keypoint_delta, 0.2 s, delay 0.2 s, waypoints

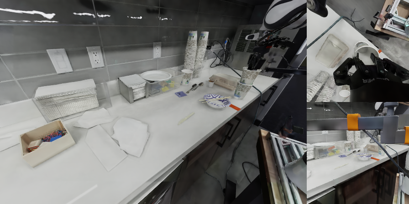R 592 220 682, 1 100 -1, -30 0 -95, 50. Camera 402, 0 54 84, 100 -1 0

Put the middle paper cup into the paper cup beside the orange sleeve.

R499542503498501497500501506
